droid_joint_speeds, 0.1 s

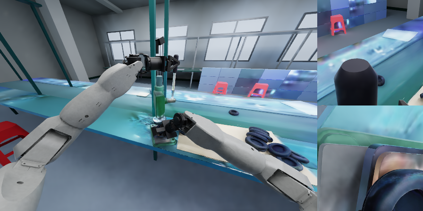R joints -52 -33 55 115 29 -41 77, 553 37 85, 40 41 -82, 80 28 53, 17. L joints 75 38 -48 -97 80 34 13, 662 -23 477, 42 -91 0, -91 -42 -1, 51. Torso joints -555. Base. Camera 147 59 506, 88 1 -48, 0 -100 0

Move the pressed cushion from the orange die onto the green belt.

[0.00, 0.00, -0.06, 0.00, 0.04, 0.00, 0.10, 0.91, 0.00, 0.00, 0.00, 0.00, 0.00, 0.00, 0.00, 0.43, 0.000, 0.000, 0.000, 0.00]
